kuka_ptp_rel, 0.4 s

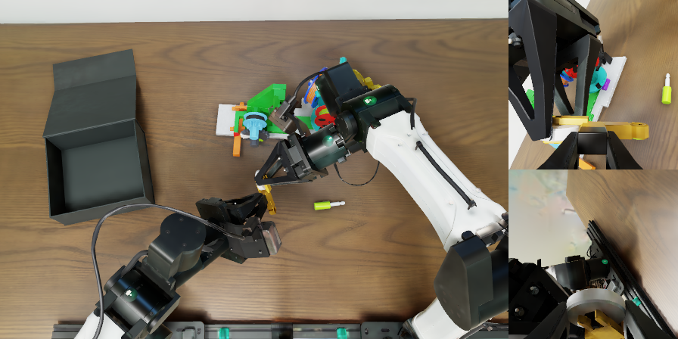R joints 24 104 85 -65 -64 4, 260 32 239, -32 84 -45, 22 -40 -89, 33. L joints -40 41 29 -10 8 46, 220 45 237, 63 -68 -38, -72 -32 -62, 16. Camera 42 40 915, 33 2 -94, 0 -100 -2

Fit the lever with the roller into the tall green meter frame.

R: PTP_REL {A1 0.11, A2 -0.09, A3 -0.09, A4 0.24, A5 0.01, A6 0.27}
R: GRIP(0.0)
L: PTP_REL {A1 0.26, A2 0.10, A3 0.19, A4 -0.13, A5 0.25, A6 0.10}
L: GRIP(0.0)
